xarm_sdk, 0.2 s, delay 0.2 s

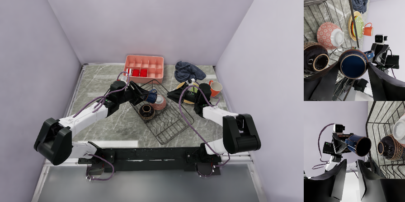R 308 -111 209, 47 88 -11, -4 -10 -99, 26. L 309 35 197, 61 -66 -43, 13 -45 88, 66. Camera -126 10 857, 51 -2 -86, -1 -100 2
right.set_servo_cartesian([308.3, -110.7, 209.5, -96.1, -0.5, -27.9])
right.set_gripper_position(258)
left.set_servo_cartesian([309.1, 35.0, 197.0, 116.0, -11.0, 37.6])
left.set_gripper_position(648)

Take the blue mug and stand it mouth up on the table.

right.set_servo_cartesian([299.7, -98.8, 226.2, -91.1, 0.6, -25.3])
right.set_gripper_position(271)
left.set_servo_cartesian([304.0, 32.5, 233.8, 101.5, -5.0, 39.2])
left.set_gripper_position(246)
